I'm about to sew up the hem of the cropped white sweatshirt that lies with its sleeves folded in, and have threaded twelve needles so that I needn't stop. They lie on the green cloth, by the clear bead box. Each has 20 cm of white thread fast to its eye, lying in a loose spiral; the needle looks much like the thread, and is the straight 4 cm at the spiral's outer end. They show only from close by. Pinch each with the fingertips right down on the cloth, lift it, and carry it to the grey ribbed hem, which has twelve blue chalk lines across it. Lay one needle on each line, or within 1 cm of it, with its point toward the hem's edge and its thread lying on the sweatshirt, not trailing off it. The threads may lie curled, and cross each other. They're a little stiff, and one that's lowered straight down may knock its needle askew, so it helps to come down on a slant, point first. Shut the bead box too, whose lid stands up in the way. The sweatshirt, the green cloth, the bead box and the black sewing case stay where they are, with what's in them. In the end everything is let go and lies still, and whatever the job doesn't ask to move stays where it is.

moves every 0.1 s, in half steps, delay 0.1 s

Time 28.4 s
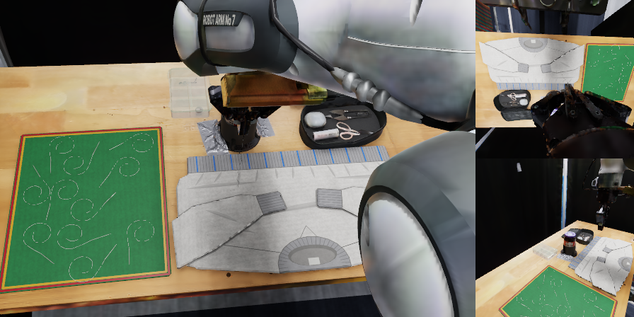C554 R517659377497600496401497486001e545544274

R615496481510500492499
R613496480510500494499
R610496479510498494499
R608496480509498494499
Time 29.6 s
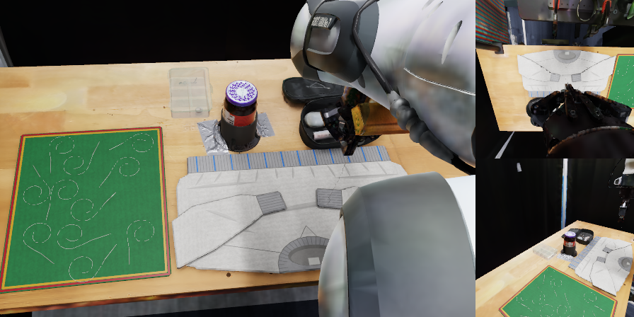C554 R560659369499600497401498487001e540543264

R605508487507498495499
R599524499507496495499
R593538512504496494499
R582554527502496495499
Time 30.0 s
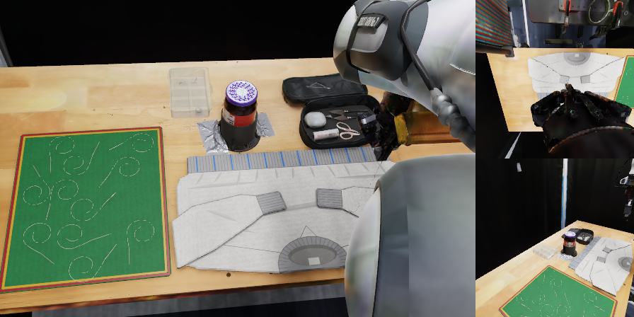C554 R574660367499600499401499488001e544543265

R571566542
R556572557
R547574567
R541576574
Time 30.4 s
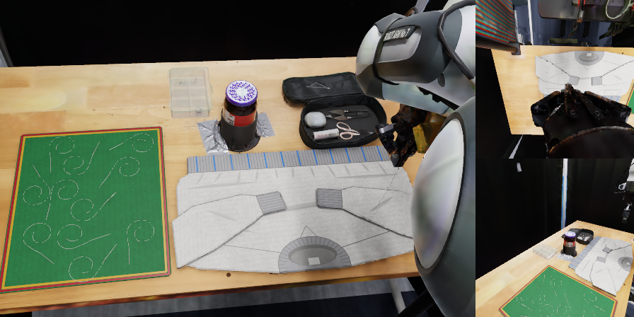C554 R584668371501600498401501486001e553544273

R537578576
R537578576
R537578576
R539580575
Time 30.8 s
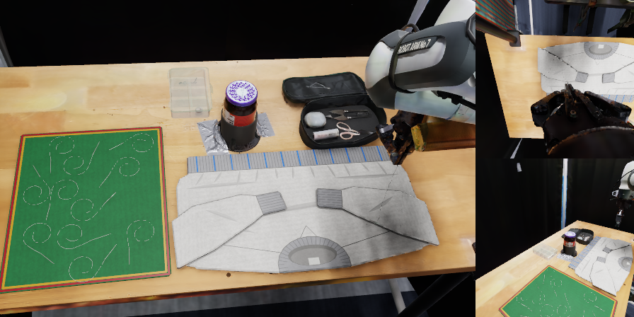C554 R589678379501600498401500486001e566548283

R537580576
R534582577
R532582578
R525584578
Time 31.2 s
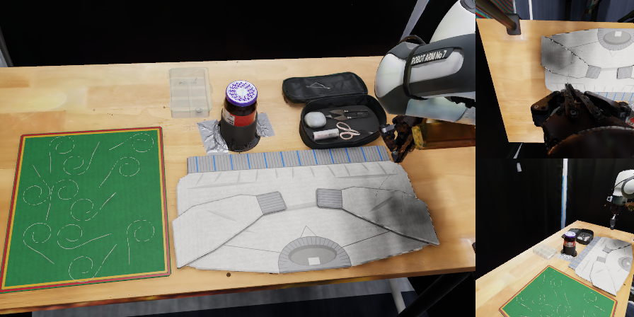C554 R594689388500600498401499486001e578555293

R522584580
R512580577
R506574573
R504562563
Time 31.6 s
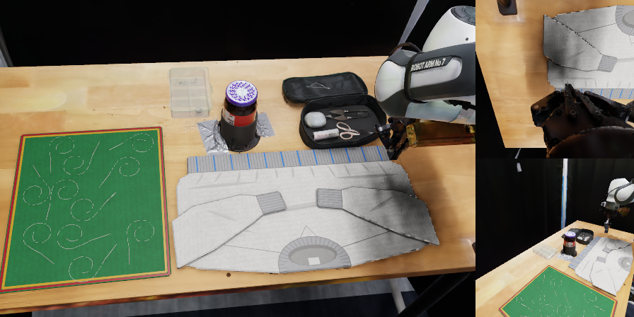C554 R596699397499600498401499487001e585564302

R502554553504500494499
R503544544504500494499
R504538537504500494499
R505532533504500494499
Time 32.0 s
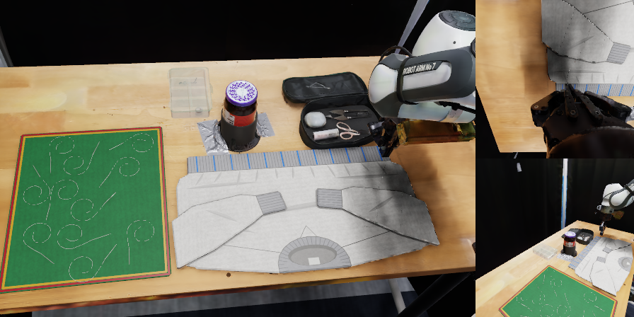C554 R596706404498600499401498487001e587571308

R505530528504500494499
R505530522502500495499
R503530518501500493499
R504532516501500493499e486518523
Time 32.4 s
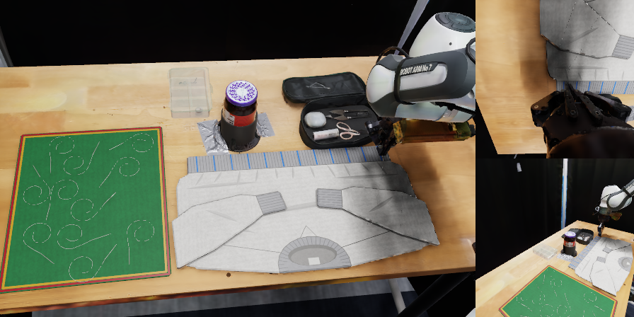C554 R596708406498600499401497487001e588574311

R503528512503500492499
R503522512503498492499
R501516508502500495499
R503512507
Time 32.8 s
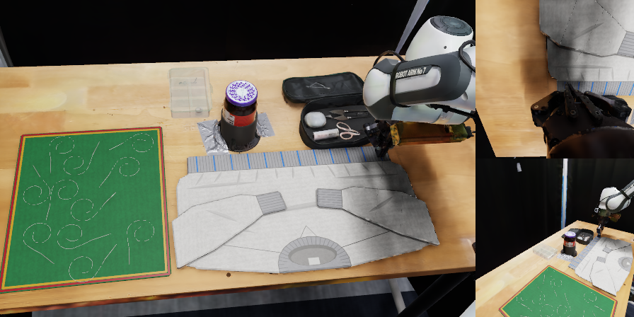C554 R596711407499600499401498487001e587576313

R503510507
R502510506
R500510506
R498508505
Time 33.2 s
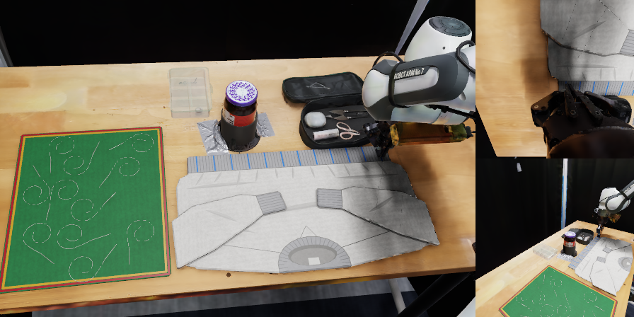C554 R596711408500600499401500488001e587576313

R499504503
hold
R504500500
R504498498
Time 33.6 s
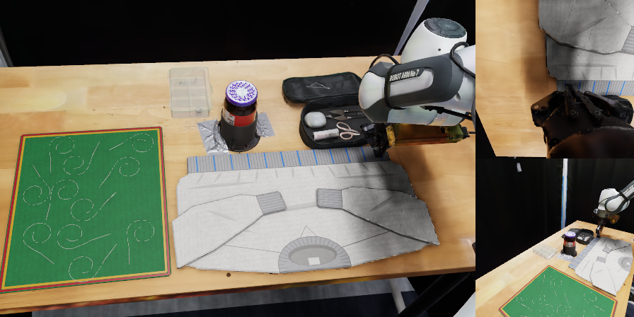C554 R596712408500600500401500488001e586576314

hold
hold
hold
hold
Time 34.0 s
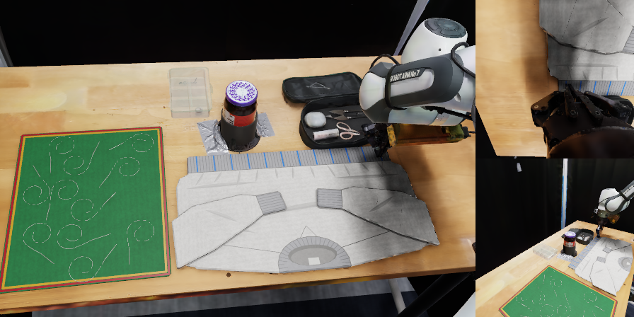C554 R596712408501600500401501488001e586576314

R506500500
R511500500
R511500500
R508500499
R506500500500498500523
R504500498500498500523
R504500498501498502520
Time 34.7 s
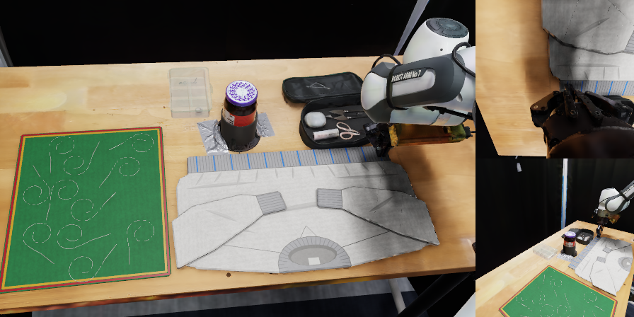C554 R597712408501600500401501488008e586576314

R502498499501498502511
R497478499
R493456499501500502500
R459430491501504502500
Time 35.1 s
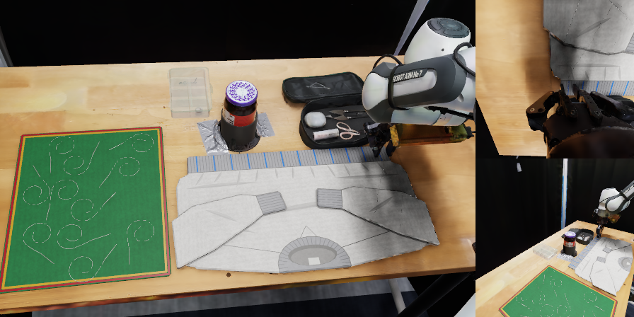C554 R598712409501600500401501488024e586576313

R426406478498508501500
R401396463496512502500
R388394448494514500500
R394404442494514500500
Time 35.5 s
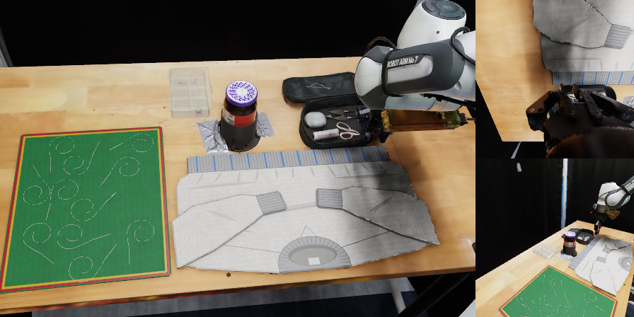C554 R589702411501600503400501491024e583571310

R404416440494514500500
R409430442494514500500
R412442443494516500500
R408454444494516500500
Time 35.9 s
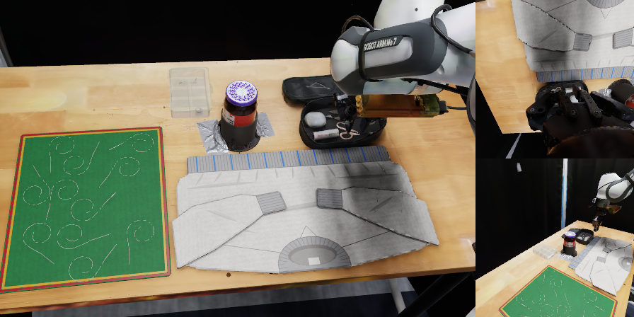C554 R575690407501600503400501496024e575562305

R406464443494516500500
R404476444494516500500
R402484445494516500500
R403494447496518500500
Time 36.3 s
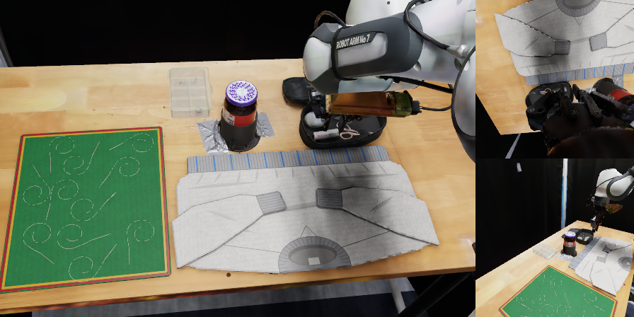C554 R562687403500600502400500502024e569558302

R404500450496518500500
R406502454497518499500
R405504459498518501500
R408506460500518500500
